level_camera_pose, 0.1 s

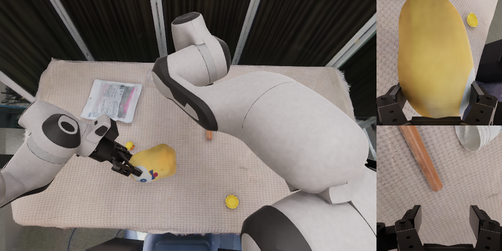R 70 689 315, 22 92 -31, 87 -33 -36, 53. L -164 711 131, 66 70 -27, 37 -62 -69, 65. Camera 855, 1 93 36, 100 -1 0
R518672329522592469587467464053 L459678283566570473537438431065

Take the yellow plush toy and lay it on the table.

R519676332519595475591473469053 L451679281566569472537437431025
